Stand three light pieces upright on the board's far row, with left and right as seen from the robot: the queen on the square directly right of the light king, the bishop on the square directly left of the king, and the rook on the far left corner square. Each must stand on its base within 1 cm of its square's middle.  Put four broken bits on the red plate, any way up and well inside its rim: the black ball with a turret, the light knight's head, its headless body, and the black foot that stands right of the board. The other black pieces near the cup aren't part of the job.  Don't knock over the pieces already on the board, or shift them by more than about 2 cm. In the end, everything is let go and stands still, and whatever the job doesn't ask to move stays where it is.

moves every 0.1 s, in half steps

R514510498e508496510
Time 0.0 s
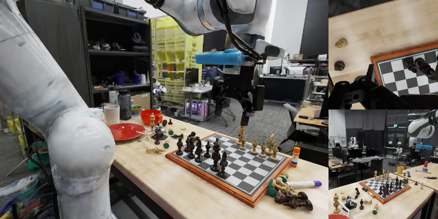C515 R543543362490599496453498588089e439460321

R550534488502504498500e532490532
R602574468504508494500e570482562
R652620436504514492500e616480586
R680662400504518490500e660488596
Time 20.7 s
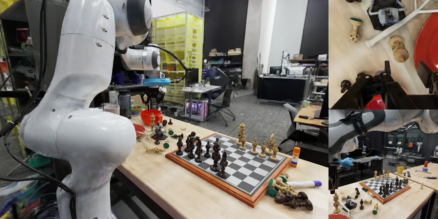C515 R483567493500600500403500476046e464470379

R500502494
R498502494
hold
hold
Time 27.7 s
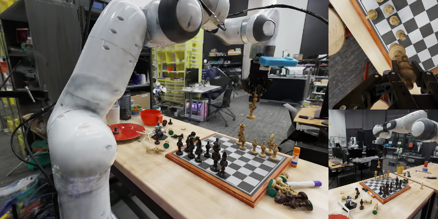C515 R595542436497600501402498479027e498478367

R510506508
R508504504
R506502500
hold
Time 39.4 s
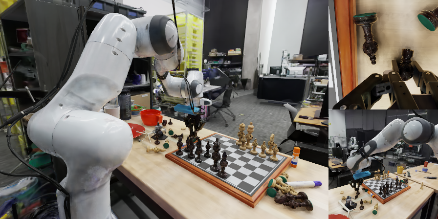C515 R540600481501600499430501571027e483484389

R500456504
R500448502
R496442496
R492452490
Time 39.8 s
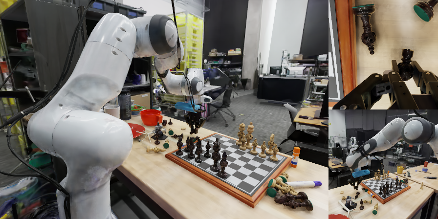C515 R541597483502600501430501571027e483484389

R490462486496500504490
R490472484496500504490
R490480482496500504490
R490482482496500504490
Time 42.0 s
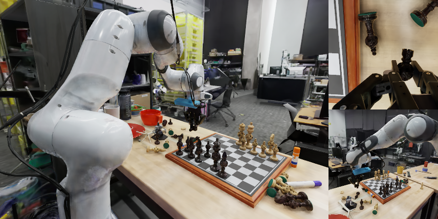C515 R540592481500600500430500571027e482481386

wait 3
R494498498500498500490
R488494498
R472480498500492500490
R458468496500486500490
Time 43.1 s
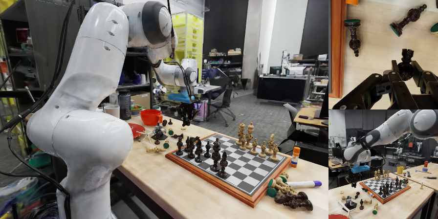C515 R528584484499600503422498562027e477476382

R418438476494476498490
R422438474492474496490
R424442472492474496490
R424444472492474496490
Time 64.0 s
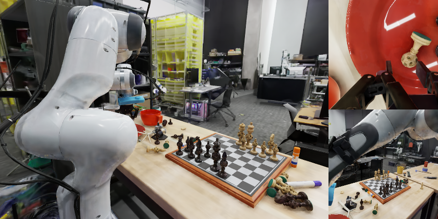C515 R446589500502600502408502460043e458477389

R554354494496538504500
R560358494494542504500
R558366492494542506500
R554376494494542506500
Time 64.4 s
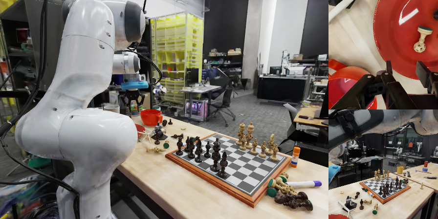C515 R455572501503600502403504477043e458473383

R538402494494534508500
R524426492494526508500
R508456490494514508500
R498476490494508508500
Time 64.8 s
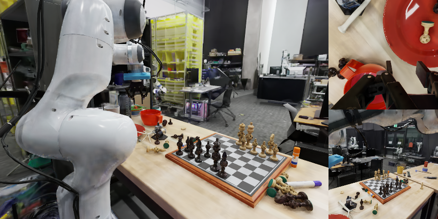C515 R462560501504600502400504491043e459471381

R492486488494504508500
R490488488494502508500
R490488488494502508500
R490488488494500508500
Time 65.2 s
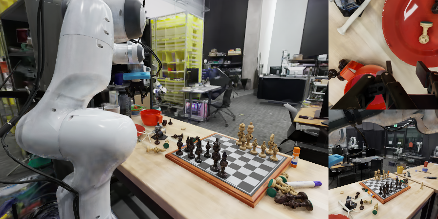C515 R461559501503600501400503493043e459471381

R494488492496500506500
R496490496
R498494498
hold
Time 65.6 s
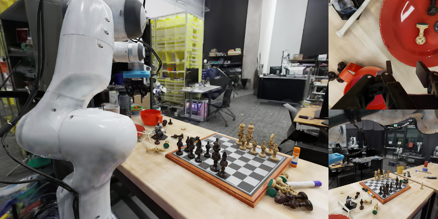C515 R461558500501600500400501494043e459471381

hold
hold
hold
hold
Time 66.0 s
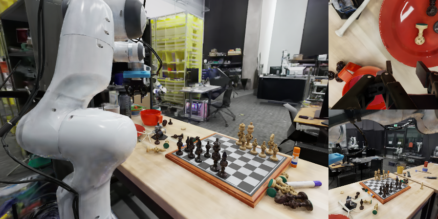C515 R460558500500600500400500493043e460471381

hold
R514508506500506500500e504504506
R552524520500526502500e516518522
R610550540500552502500e536538546
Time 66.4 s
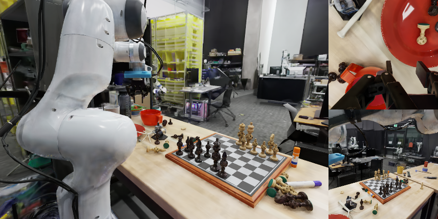C515 R464558500500600499400500497043e461472382

R672582558500580502500e558564570
R724612570500602502500e578590588
R672596562502580500500e562578576
R684608558504586500500e568592576
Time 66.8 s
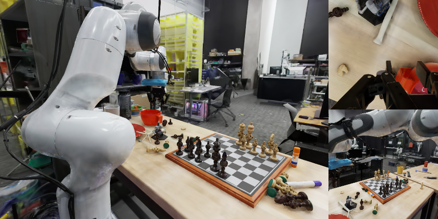C515 R493571504498600498407499537043e471480390

R688612550504592498500e570600570
R704614538504600496500e574606564
R694610526504590494500e570604554
R646588522504568494500e554586542
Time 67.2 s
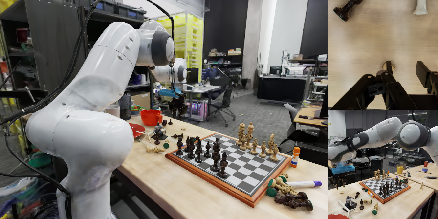C515 R522586504498600498431500573043e481491396

R580554526504544494500e528560532
R530524530504524494500
R504506532504514494500
R498500526502508494500
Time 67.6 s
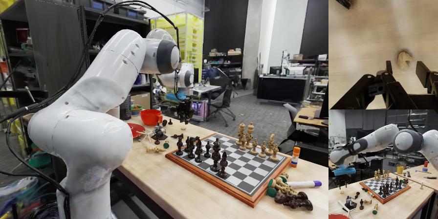C515 R528590506498600499441500580043e485496398

R498504520502508494500
R500508516500506496500
R502510512500504496500
R506510508
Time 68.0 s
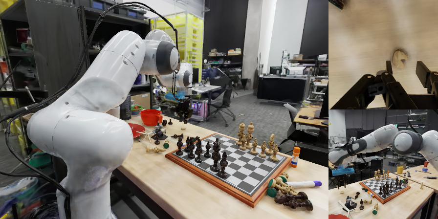C515 R528590507499600499442500582043e484497399

R506506504
R506502502
R504498502
R502496500
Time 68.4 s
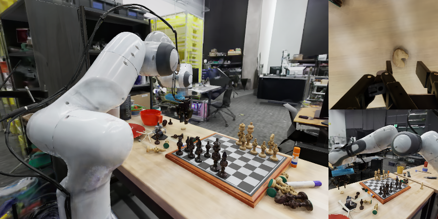C515 R528591508500600499443501582043e484498400

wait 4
R498508496
R496516496
R496534496
R494550494
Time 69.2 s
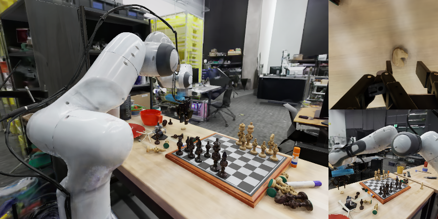C515 R528593508500600500443500582043e484499400

R494556494
R494556494
R496542494
R498528494
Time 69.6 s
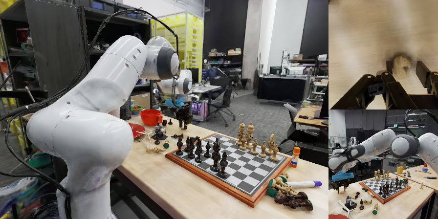C515 R528600508500600500443500582043e484501401

R498514494
R498506492
R498504492
R498504492
R498506492500500498460
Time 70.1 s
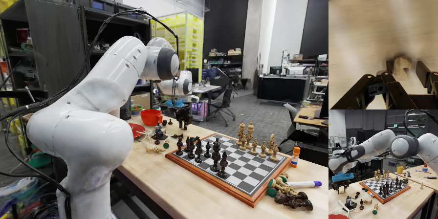C515 R528601509500600500443500582041e485502402

R498506492500500498460
R498506492498500500461
R496508490498500500470
R496504490498500500473
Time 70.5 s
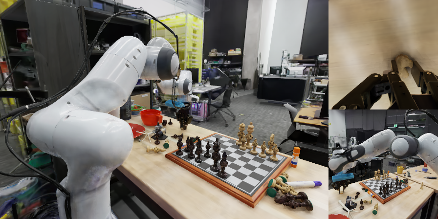C515 R528601509500600500443500582028e484501401

R496498490498500500473
R496478490498500500473
R496458490
R496448492
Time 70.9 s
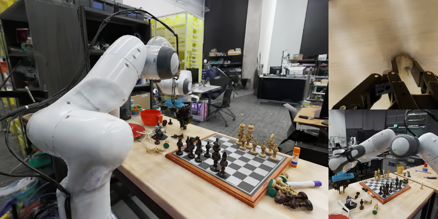C515 R528600509500600501443500582028e484501401

R496440492
R496450488
R496464486
R496476486
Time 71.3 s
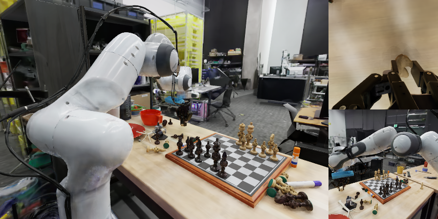C515 R528595509501600502442499582028e484499400

R496482486
R496484488
R496482490
R498486494
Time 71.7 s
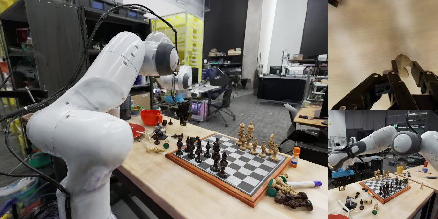C515 R528593508500600500443500582028e484498400

R500490498
hold
hold
R500504502
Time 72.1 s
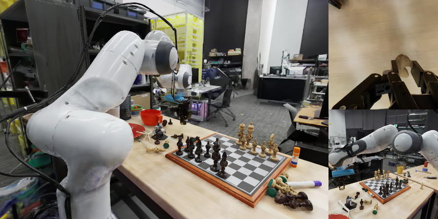C515 R528592507500600499443501582028e483497399

R500504502
R500504502
R500504502
R500504502
R502504504
R502504504
R502502504
R496498502500502500490
R490494500500506500490
R474480494500512500490
R458468488500516500490
R440450480500522500490
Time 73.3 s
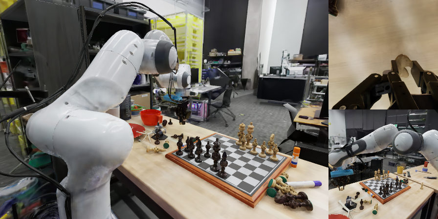C515 R526592507500600499447501585028e483497399

R426436472500524500490
R420428466500528500490
R416426460500530500490
R416432456500530500490
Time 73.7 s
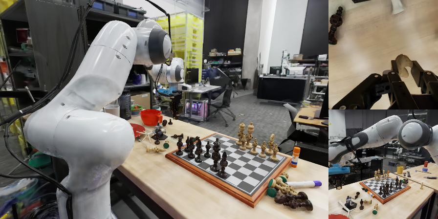C515 R515582506501600500460501592028e477488395

R418436454500530500490
R416448452500530502490
R416458450500532502490
R412472450500532502490
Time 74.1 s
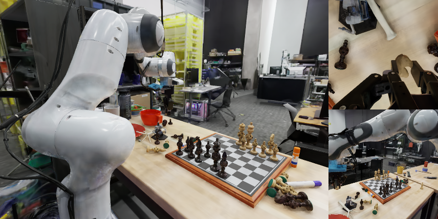C515 R503575501501600499474501596028e471480389

R408482450500532502490
R406488454502532502490
R406492456504532502490
R406494458506532502490
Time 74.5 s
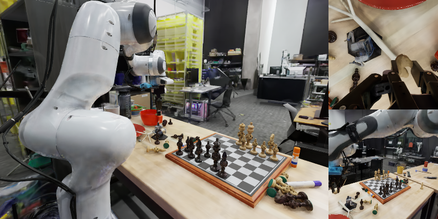C515 R489575496501600497489503599028e466475385

R408492458506532502490
R408496460506532502490
R410500460506532502490
R412512462506532502490
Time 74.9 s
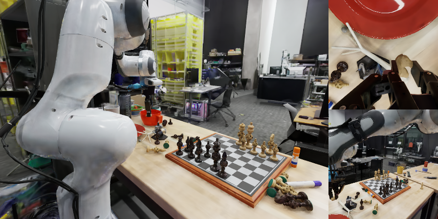C515 R475575491501600497504503600028e462471380

R416524464506532502490
R420534466506532502490
R422542468506532502490
R422544470504532502490
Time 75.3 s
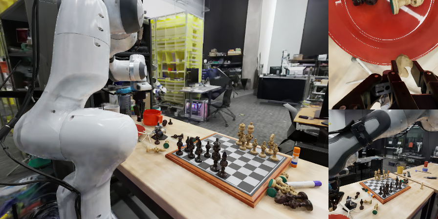C515 R465580487501600497518503598028e459469378

R422544470504532502490
R428546474506530502490
R432546476506528502490
R448550482506522500490
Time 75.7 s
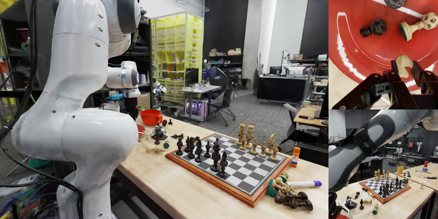C515 R453589482500600497533503594028e456469378

R462554488506518500490
R480552496504512500490
R492550502504506500490
R498538508
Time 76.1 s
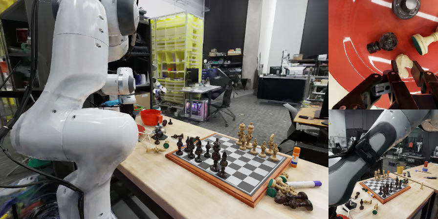C515 R449596480500600497538503592028e455470379

R500526510
R500512512
R500504512
R500500510
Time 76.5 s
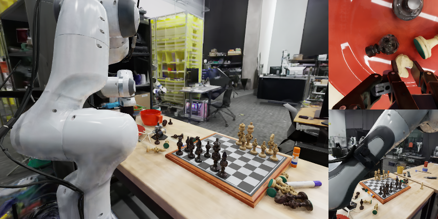C515 R449599480500600497539503592028e455471381

R500500510
R500502510506502500514
R502502508504502500511
R502504504502502500511
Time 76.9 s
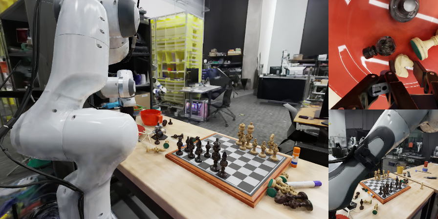C515 R449599481500600499539501592034e455471381

hold
R502486500
R502470498500498502500
R510432488502494510500
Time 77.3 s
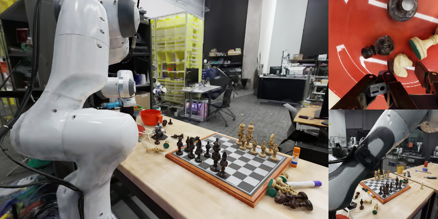C515 R449599481500600499540501592039e455471381

R520396476504490516500
R532366456506484526500
R542348436506478534500
R546342422506474538500
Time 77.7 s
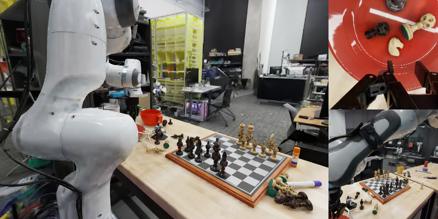C515 R453586481492600503536500593039e456466373

R542344416506472540500
R538348416508470540500
R534352418508470542500
R530358424510470542500
